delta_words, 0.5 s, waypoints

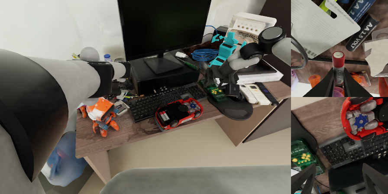R 293 427 485, -18 96 20, -98 -18 -3, 69. L -197 545 530, -34 94 0, 35 12 -93, 13. Base. Camera 586, -1 71 70, 100 1 0

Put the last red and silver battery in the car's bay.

R right 0 open 1 L right 83 up 71 near 32 tipnear 3 cw 25 close 13 B500500500
